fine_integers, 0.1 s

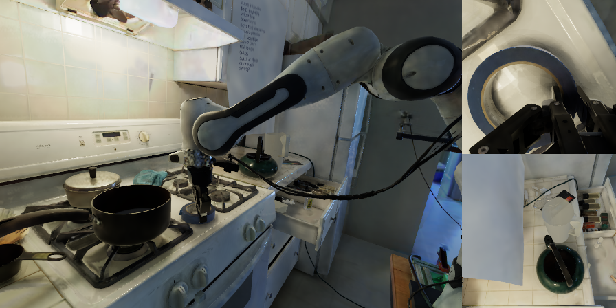R 653 186 206, -7 -8 -99, -82 57 1, 18. Camera 259 671 544, 53 -82 -22, -83 -55 8
65263,18620,20617,14063,-26976,634,1762

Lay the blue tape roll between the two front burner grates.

65065,18707,20382,14102,-27205,577,7
